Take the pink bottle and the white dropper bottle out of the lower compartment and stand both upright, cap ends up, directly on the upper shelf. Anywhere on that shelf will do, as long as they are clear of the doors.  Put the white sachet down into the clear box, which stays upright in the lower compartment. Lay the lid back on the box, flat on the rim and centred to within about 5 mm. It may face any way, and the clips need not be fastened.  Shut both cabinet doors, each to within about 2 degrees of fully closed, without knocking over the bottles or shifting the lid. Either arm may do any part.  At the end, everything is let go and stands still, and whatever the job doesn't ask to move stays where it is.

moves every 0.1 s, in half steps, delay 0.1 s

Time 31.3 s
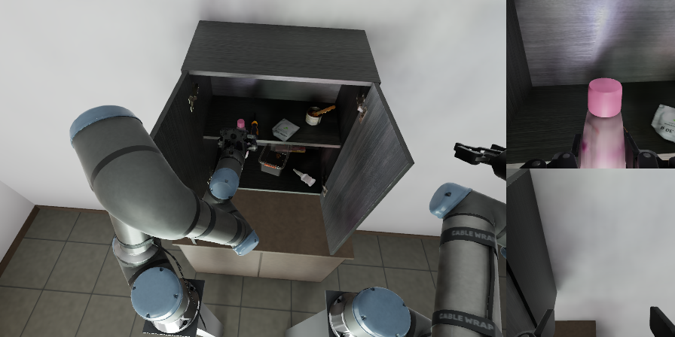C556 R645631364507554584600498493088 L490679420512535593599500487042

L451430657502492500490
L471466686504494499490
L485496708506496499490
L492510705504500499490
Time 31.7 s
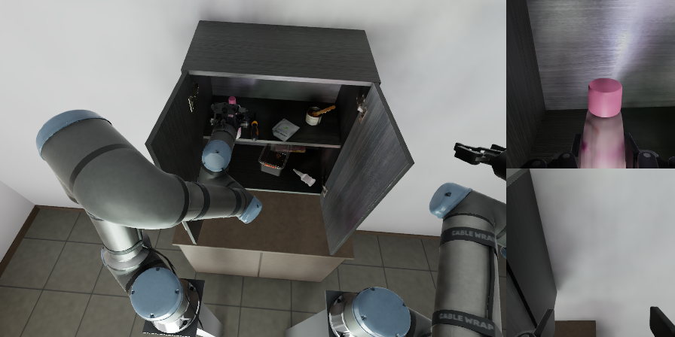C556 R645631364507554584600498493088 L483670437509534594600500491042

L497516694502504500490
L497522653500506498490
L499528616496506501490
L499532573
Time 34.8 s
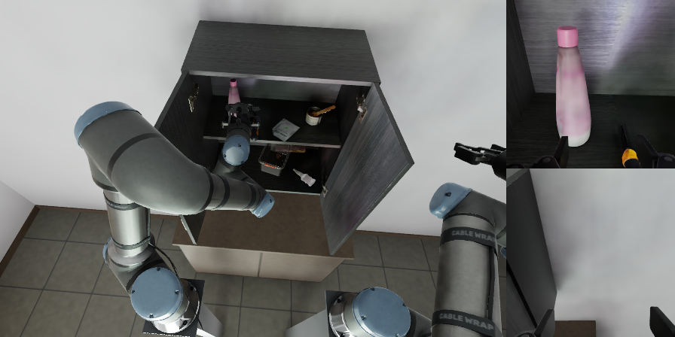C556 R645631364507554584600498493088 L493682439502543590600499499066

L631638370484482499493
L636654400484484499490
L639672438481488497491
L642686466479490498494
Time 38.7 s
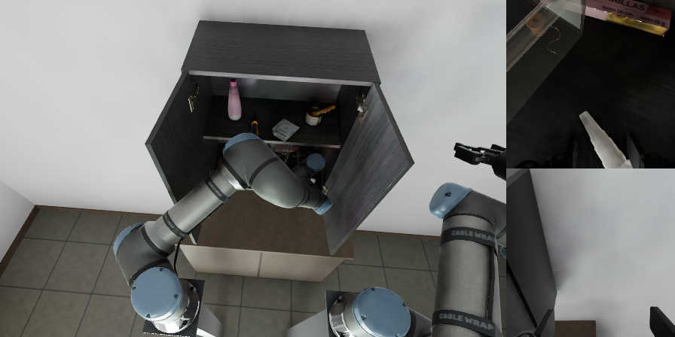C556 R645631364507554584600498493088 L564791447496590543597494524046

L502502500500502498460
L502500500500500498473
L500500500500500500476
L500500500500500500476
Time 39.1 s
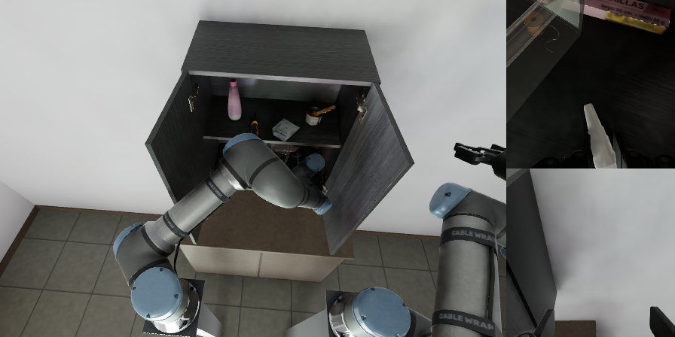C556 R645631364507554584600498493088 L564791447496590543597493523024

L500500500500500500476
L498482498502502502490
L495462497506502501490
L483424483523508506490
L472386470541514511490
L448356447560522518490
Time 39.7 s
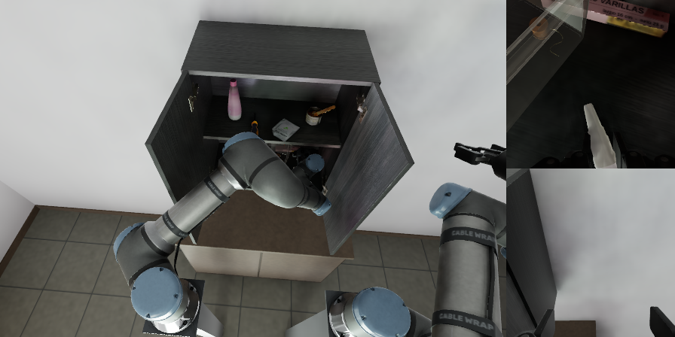C556 R645631364507554584600498493088 L563788446496589546597494522024

L424336426573526521490
L399326415577526523490
L381320406577524523490
L367320404573520521490
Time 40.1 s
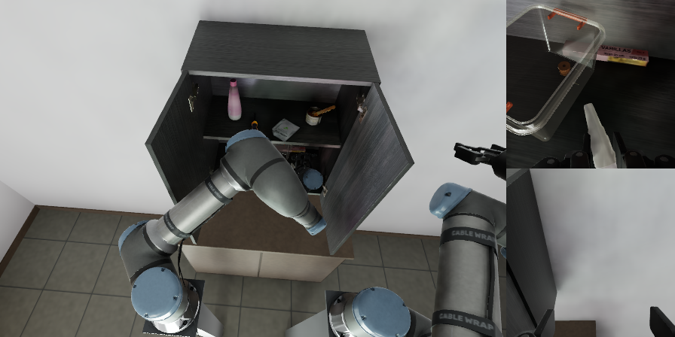C556 R645631364507554584600498493088 L555771439495573568599497510024

L359320406569518520490
L353320407562516519490
L351322409558514520490
L348322412556512518490
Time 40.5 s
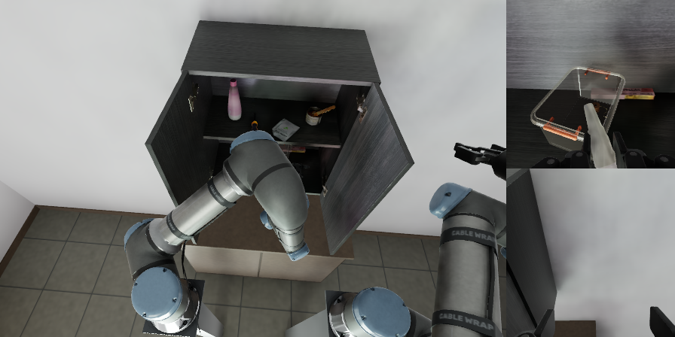C556 R645631364507554584600498493088 L538750428496549587600504502024

L348322416552508519490
L346322426550506517490
L344320435546502518490
L344318459544498516490
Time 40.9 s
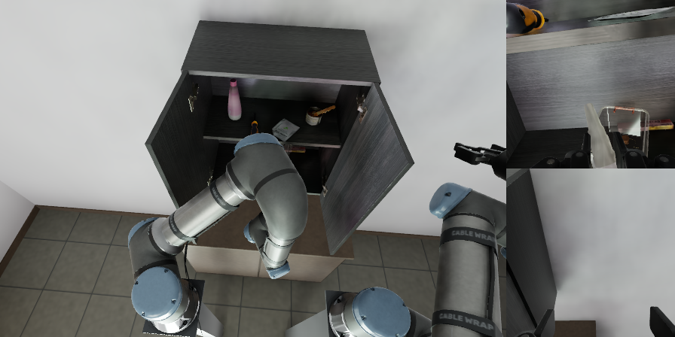C556 R645631364507554584600498493088 L520729418497528596599512499024

L342316480540496517490
L346318512540492517490
L346320536540490517490
L354324567544486516490
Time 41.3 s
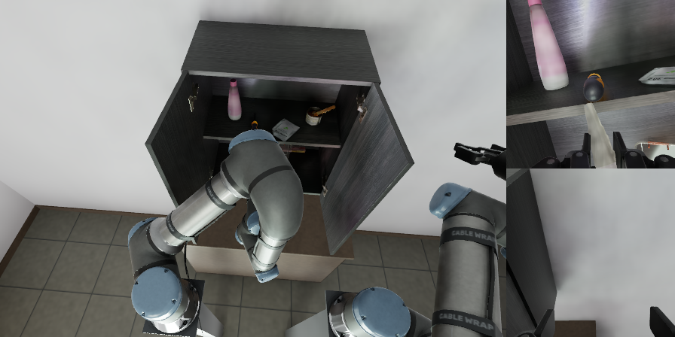C556 R645631364507554584600498493088 L502707415495511599598520503024

L360328592548482516490
L375350616556480516490
L386368633562476517490
L407412625562478517490
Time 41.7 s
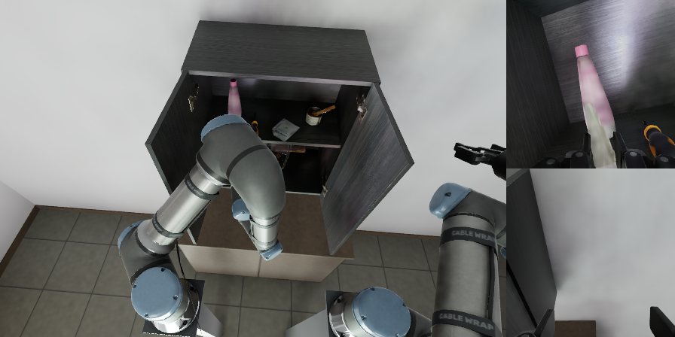C556 R645631364507554584600498493088 L486688425489492599596525513024

L425450613558478518490
L446486583545482514490
L464510557534488510490
L478524535521492506490
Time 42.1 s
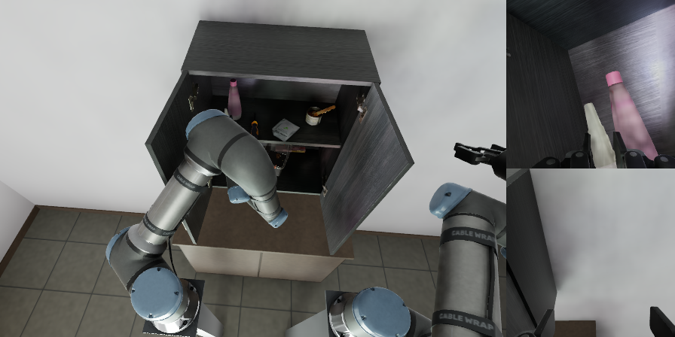C556 R645631364507554584600498493088 L476680439482468593593526527024

L489530518513496504490
L494524509507498503490
L499516504
L498508502
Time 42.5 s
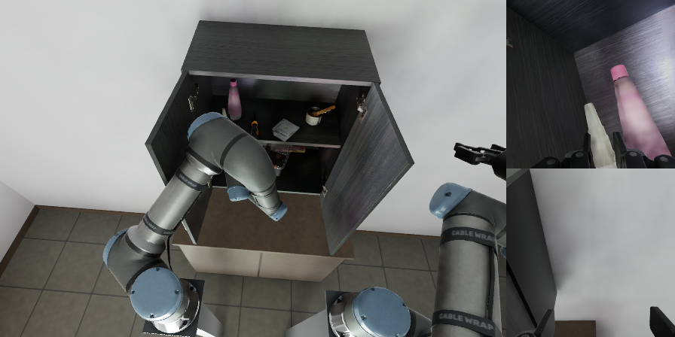C556 R645631364507554584600498493088 L474683442481461590591526531024

L500504502
hold
hold
L498502500500500500525
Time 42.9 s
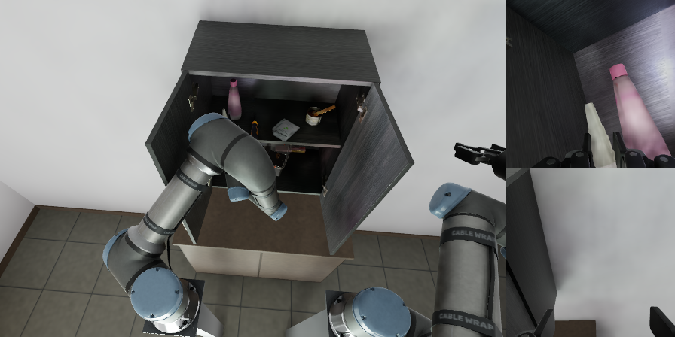C556 R645631364507554584600498493088 L474683442481460590591526531024

L498502500500500500525
L498502500500500500525
L498502500500498500525
L498502500500498500524
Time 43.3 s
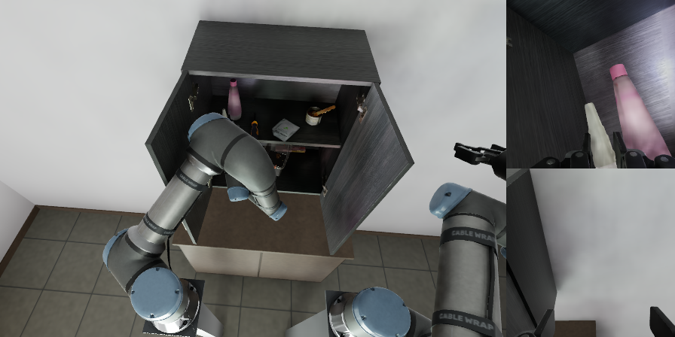C556 R645631364507554584600498493088 L474684443481460590591526531032

L500500500500500500508
hold
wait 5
L505504481
L509506460
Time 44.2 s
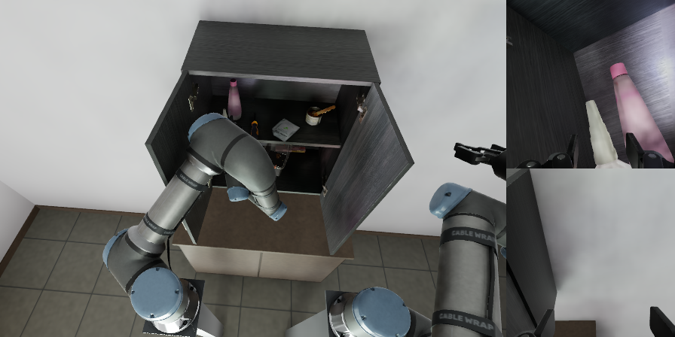C556 R645631364507554584600498493088 L474684442481460590591527531048

L514522434494506487500
L519536415489514474500
L523560413484524456500
L523580416479530443500
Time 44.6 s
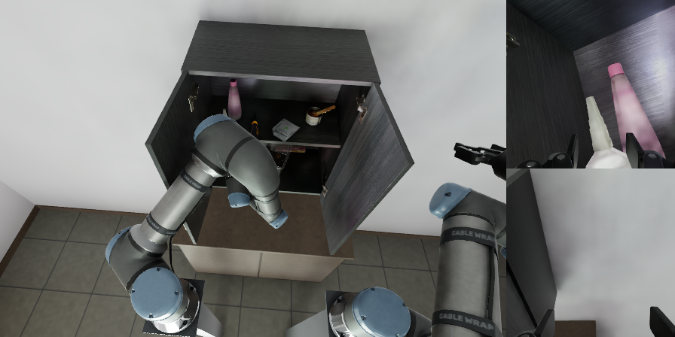C556 R645631364507554584600498493088 L476687436482463591593523528048

L526600428476534435500
L529616438475534431500
L534628453473534430495
L540632464473532428495
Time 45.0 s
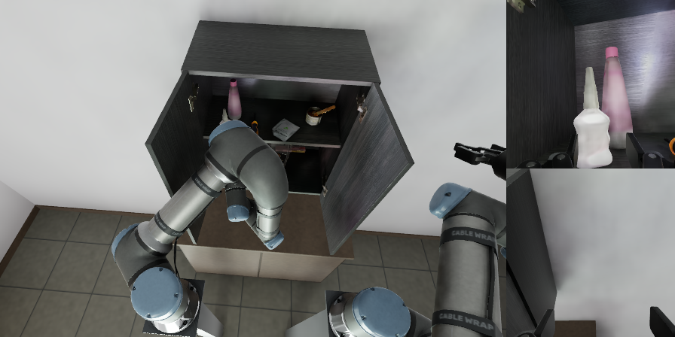C556 R645631364507554584600498493088 L479698427487476596599500513048

L549636477473528428492
L556638486472526426492
L564642494472524424491
L571644499470524424493
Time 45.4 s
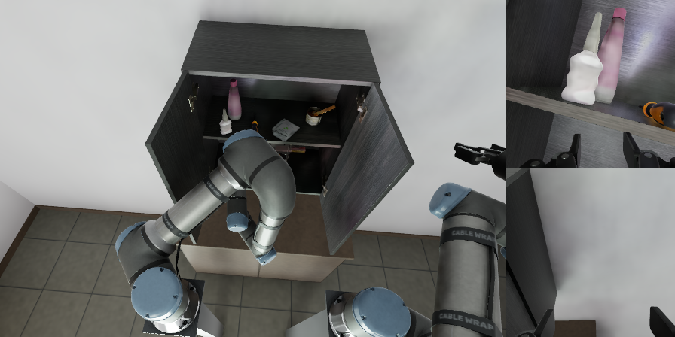C556 R645631364507554584600498493088 L485714424495490599596471502043

L580648506467524421491
L585652509467522419492
L592658514462522413491
L598662515459520410492
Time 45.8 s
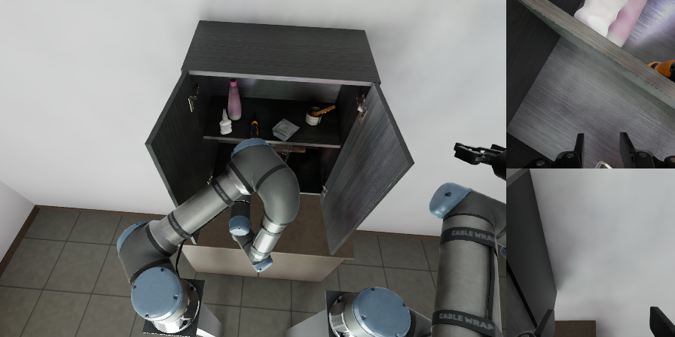C556 R645631364507554584600498493088 L494731424504503600581442499036

L606668521454520405495
L608672525451518399500
L608664535449516399500
L606654544449516399500
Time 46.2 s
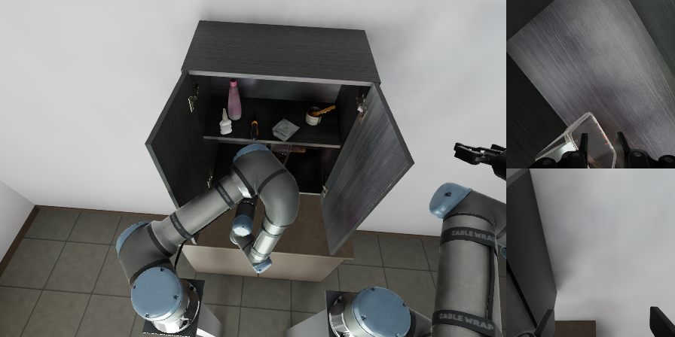C556 R645631364507554584600498493088 L507751427517517597553415506030

L590622549456512414500
L574594550462510428500
L550560538475506452500
L529536527484502470500
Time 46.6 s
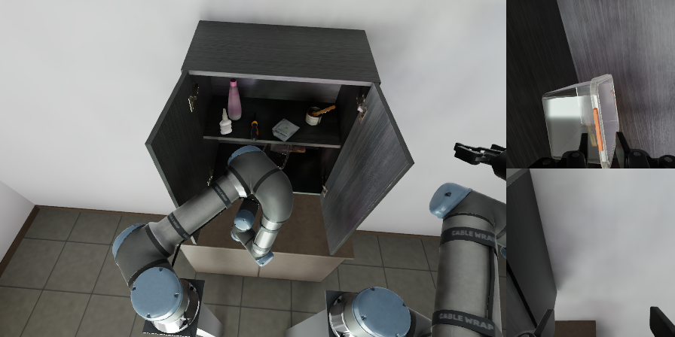C556 R645631364507554584600498493088 L518767432531526591519404521029

L515518516491502483500
L508508509497500492500
L503504504
hold
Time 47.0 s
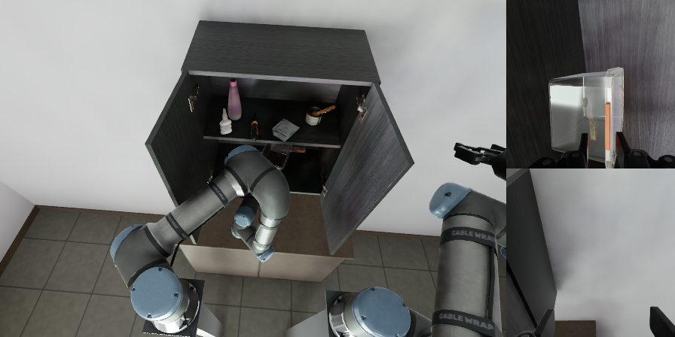C556 R645631364507554584600498493088 L521770434534528590510404526029

hold
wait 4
L505498515
L512498530
L518498545
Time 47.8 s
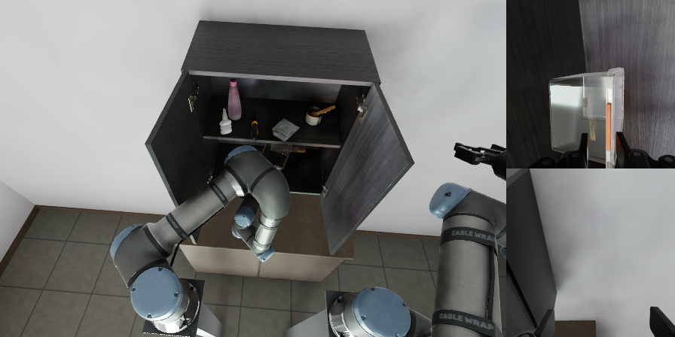C556 R645631364507554584600498493088 L521770435534527590510404526029

L525498557
L525496557500502500494
L524496553500502500494
L517496538500502500471
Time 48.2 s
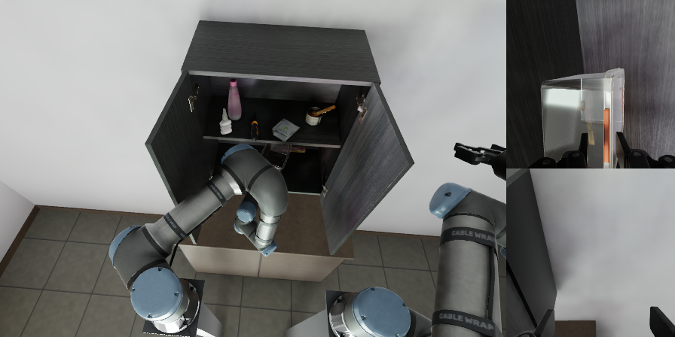C556 R645631364507554584600498493088 L523770441534528590510404526029

L513496524500502500471
L509496515500500498474
L505496507500500498476
L503496506500500498485
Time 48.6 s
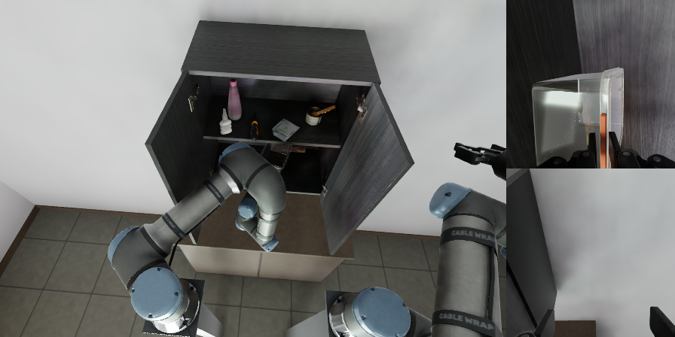C556 R645631364507554584600498493088 L525770444535528590510404526012

L502500502498500500492
L502500502498500500492
L502500500498500500492
hold
hold
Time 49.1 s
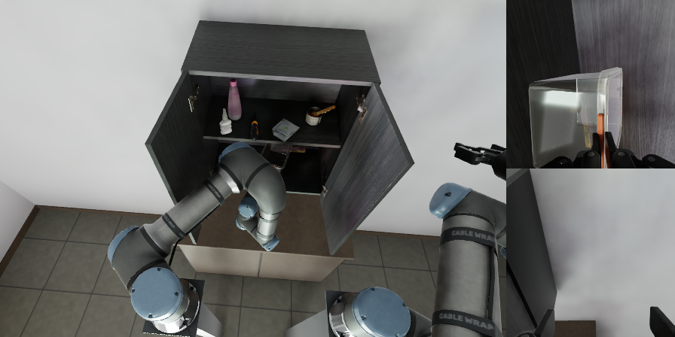C556 R645631364507554584600498493088 L525770445535528590510404526008

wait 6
L500486500
L500472500
L501450492502498500492
L501430484502496500492
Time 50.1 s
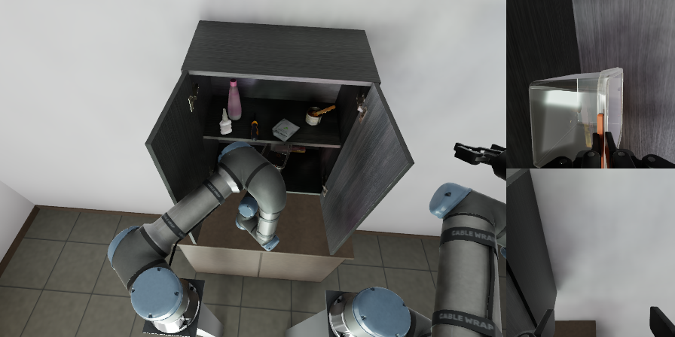C556 R645631364507554584600498493088 L525769444534529589510404527008

L501404451502490500492
L504384420500484500492
L503370380500480500492
L503360351498478500492
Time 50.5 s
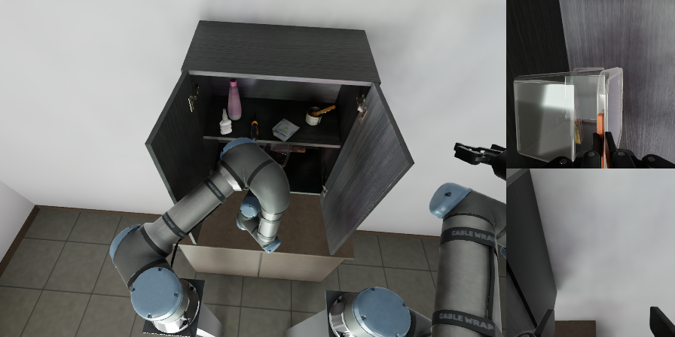C556 R645631364507554584600498493088 L525759439531529591510404527008

L501360329498480500492
L501360315496480501492
L499362307494484501492
L499364303492488501492
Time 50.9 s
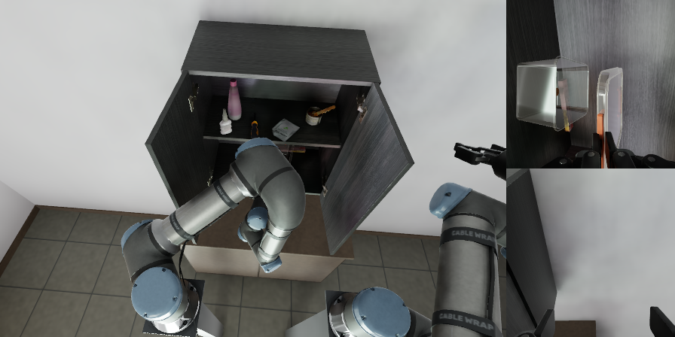C556 R645631364507554584600498493088 L526743420523531592508405530008

R485488507506500499500 L497362303490494500492
R470476514510500500500 L497360305490500500492
R438448528522500500500 L494354322490506500492
R410426541533500500500 L493348339492508499492
